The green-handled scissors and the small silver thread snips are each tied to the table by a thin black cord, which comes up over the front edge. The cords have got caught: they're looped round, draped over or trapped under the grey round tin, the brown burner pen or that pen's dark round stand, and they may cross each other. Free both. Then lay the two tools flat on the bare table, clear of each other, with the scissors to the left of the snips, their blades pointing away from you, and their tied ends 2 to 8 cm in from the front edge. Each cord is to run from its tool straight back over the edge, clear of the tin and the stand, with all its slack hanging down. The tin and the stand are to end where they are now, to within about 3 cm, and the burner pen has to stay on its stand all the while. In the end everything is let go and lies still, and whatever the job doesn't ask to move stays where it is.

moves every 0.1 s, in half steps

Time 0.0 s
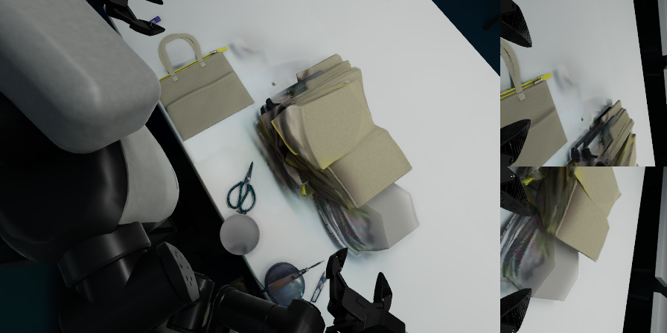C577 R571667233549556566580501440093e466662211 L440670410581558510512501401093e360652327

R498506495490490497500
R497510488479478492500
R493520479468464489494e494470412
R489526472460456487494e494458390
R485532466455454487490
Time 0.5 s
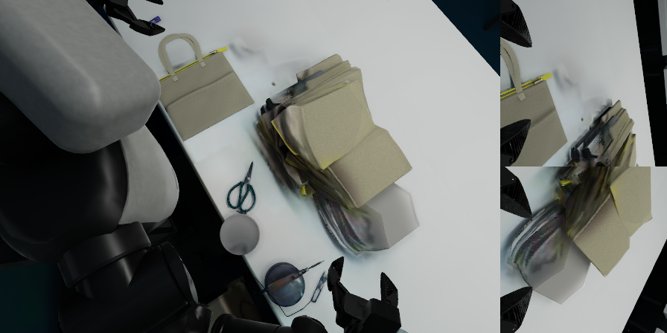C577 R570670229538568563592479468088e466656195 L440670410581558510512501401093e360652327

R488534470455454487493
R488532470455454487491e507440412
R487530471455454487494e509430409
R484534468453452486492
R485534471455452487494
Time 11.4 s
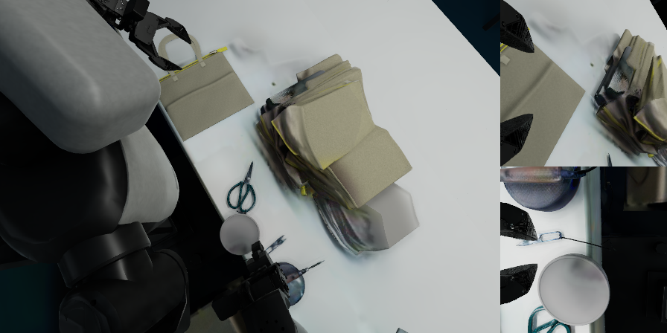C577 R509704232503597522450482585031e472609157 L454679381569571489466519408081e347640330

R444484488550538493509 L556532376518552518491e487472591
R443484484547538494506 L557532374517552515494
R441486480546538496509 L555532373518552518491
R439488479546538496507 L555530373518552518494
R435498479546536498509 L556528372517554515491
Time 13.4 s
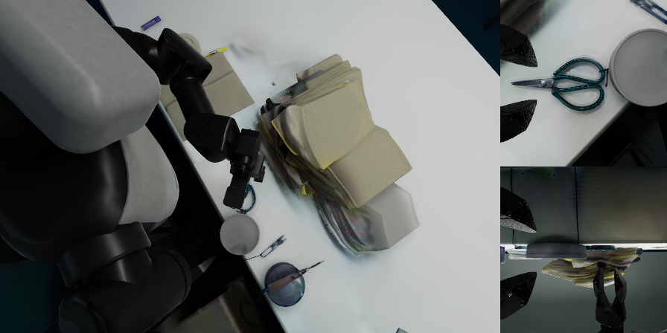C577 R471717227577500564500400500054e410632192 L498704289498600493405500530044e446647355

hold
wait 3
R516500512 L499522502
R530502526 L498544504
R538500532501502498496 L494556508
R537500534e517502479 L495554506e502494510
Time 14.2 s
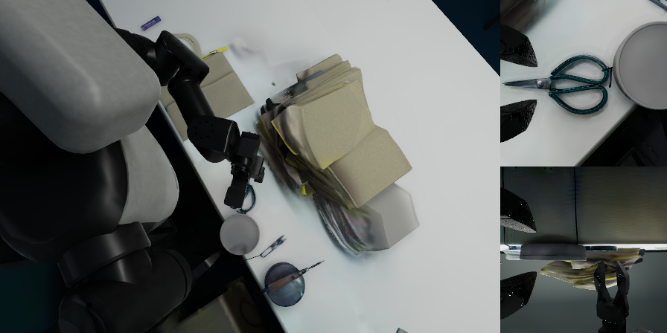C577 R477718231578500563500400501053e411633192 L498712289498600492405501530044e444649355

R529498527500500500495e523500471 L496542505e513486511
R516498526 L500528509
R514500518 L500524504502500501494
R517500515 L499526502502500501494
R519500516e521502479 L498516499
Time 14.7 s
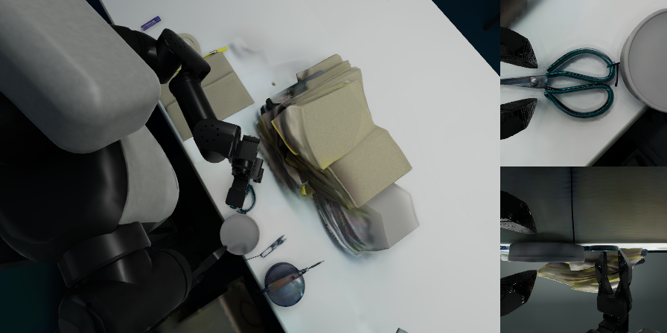C577 R482718236577501563500400501049e414633188 L498719291498600494405500530040e445648356

R519498516e527502473 L497506496e511490505
R506500516502496501460 L499500497498500499460e513488506
R500500509502498501460 L504498500501500498461
R499500502500500500460 L502500501500500500472
R499500502500500500472 L500500500500500500481
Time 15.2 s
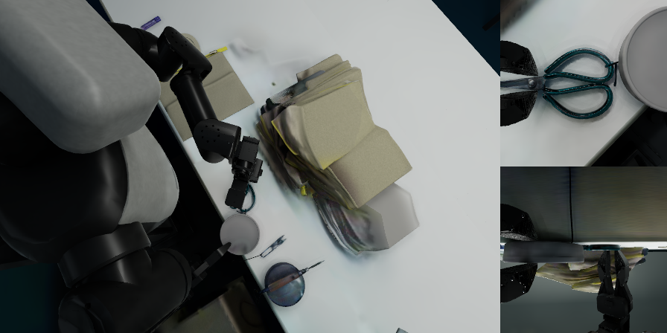C577 R484717238577500564500400500029e417633185 L498720290498600493405500530019e446646357

R500500500500500500471 L500500500500500500481
R500500500500500500471 L500500500500500500481
R500486500 L499496502
R500472500 L500490504
R499466497 L501486507
R500468496 L504484506
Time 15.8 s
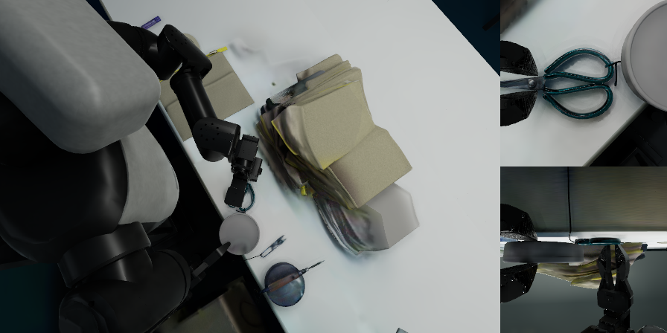C577 R484713238577500564501400500029e415630184 L497719291498600493405500530019e446646358

R500482496e509482478 L505490504e512486508
R502494496e513494482 L504494500e511488505
R498498504 L504496502
R499496502
R502498501 L503496499
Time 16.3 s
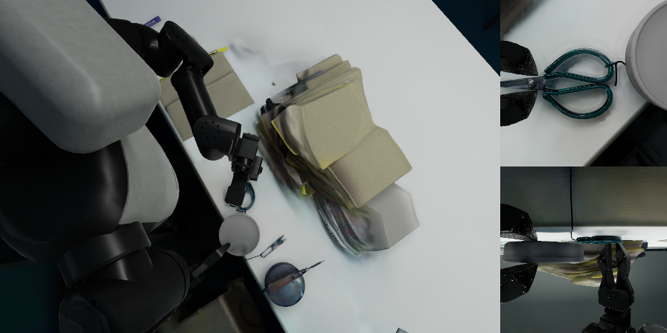C577 R484711238577500564501400500029e417627181 L498718292498600493405500530019e447644359

L503498499
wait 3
L502498501500508500490
L501496503500518500490
L501496507500530500490
L500496509500536500490
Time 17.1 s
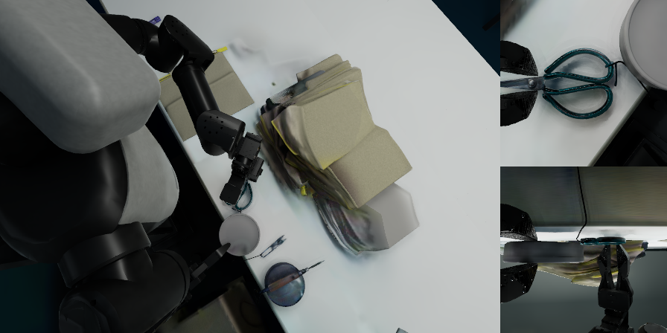C577 R484711238577500564500400500029e417627181 L498717292497600493411500546019e448642361

L503496512500538500490
L503498512502540501490
L505500513503538499490
L505500512501536498490
L510508512500526500490
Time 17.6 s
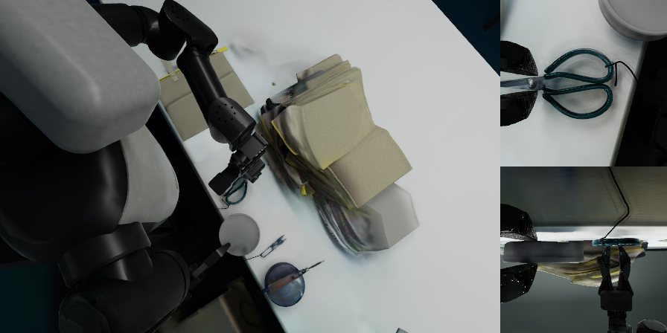C577 R484711238577500564500400500029e417627181 L498716293495600494430501572019e451636366

L516514512502518501490
L513518509502508501490
L509518504
L502512501
L498506499
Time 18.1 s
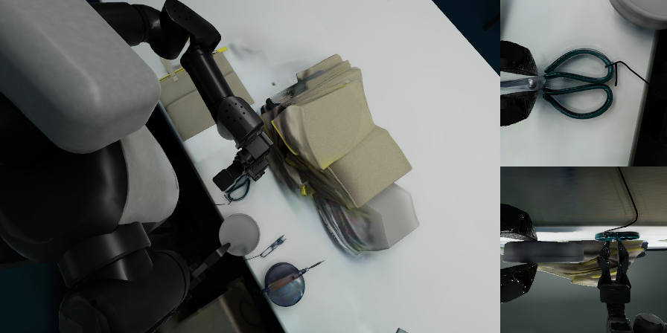C577 R484711238577500564500400500029e417628181 L501720295495600495436500577019e453635365

L497502496
L496502498
L496502498
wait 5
R499512502
R497526505
R496530505
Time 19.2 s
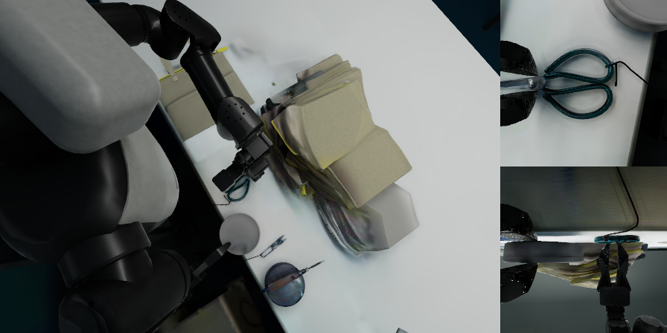C577 R484714239577500564500400500029e418630182 L501720295495600495436500577019e453635365

R496526505
R497522501e519516498
R497518501e521514494
R496512503499500502517 L500500500500500500517
R496506500500500500517 L500500500500500500517
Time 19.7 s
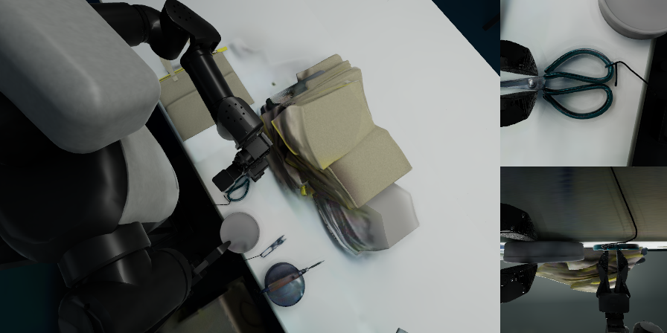C577 R484717239577500564500400500030e420633182 L500720295495600495436500577020e453635365

R496504498500500500515 L500500500500500500515
R498506499499500502507 L500500500500500500506
R496504498
R496504498
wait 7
R486500489500500500505 L500480500
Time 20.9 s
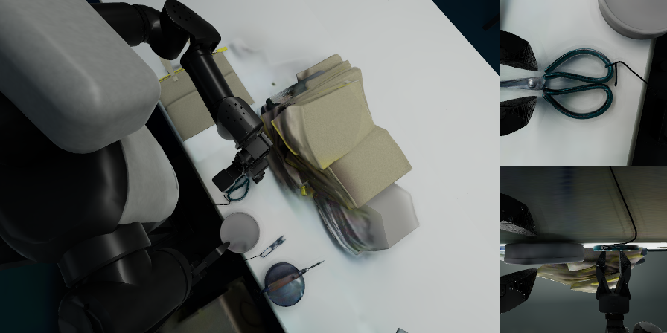C577 R483718239577500564500400500046e420633183 L500719295494600495436500577035e453635365

R471500477500500500505 L500462500
R462502468499500502510 L505442504499500497509
R460500467499500502508 L502436510501498498509
R452496461500500500518 L497428516501496498527
R444494455500500500514 L493422519499494497523
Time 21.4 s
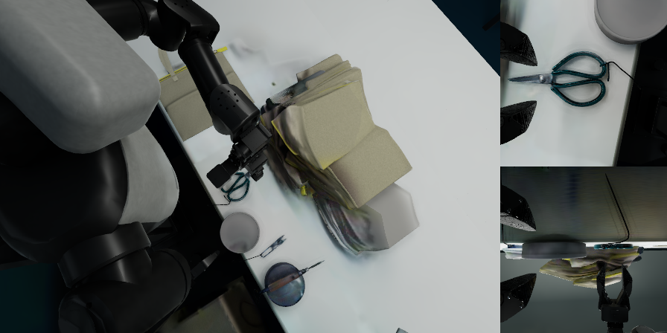C577 R473717230577499564500400499061e419631182 L498705296494600496435499576053e453631369

R452496461499500502516e501490489 L491422522499494497535
R464496469499500502510e504492491 L489424522498494499525
R482498487498498499506 L493442519498496499525e506454529
R495500496 L497456514501496498515e512450526
L502478514504498497508
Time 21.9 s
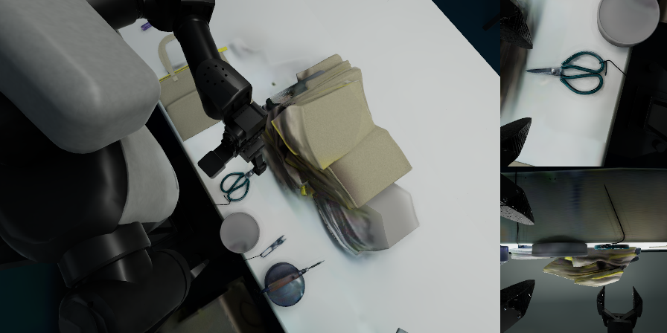C577 R466716225577501564501400500074e419630181 L496690300494600495432500574090e453623376

L499494506
L500500504
hold
hold
hold
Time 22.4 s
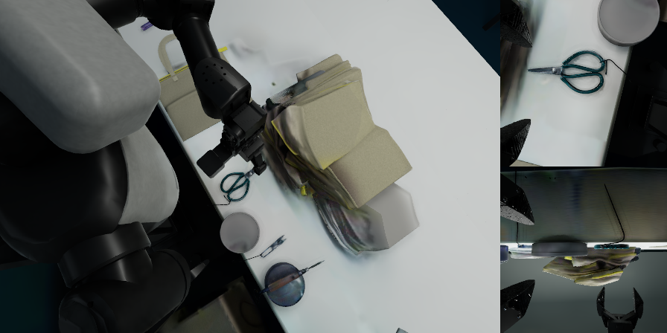C577 R467716225577500564500400500074e419630181 L496690300495600495432500574092e453622376

hold
hold
hold
hold
hold
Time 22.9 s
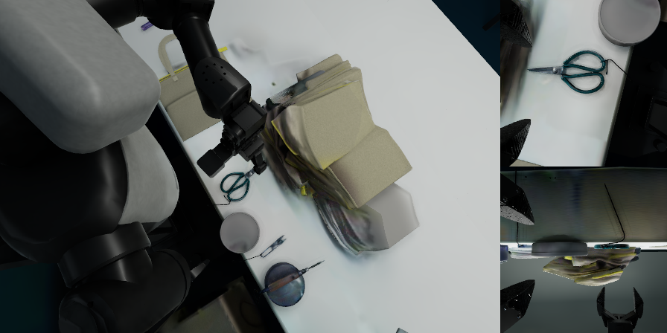C577 R467716225577500564500400500074e419630181 L496690300495600495432500574092e453622376

hold
hold
hold
hold
hold
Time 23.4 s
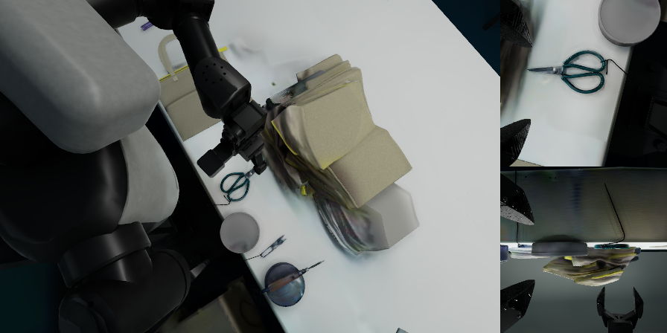C577 R467716225577500564500400500074e419630181 L496690300495600495432500574092e453622376

done
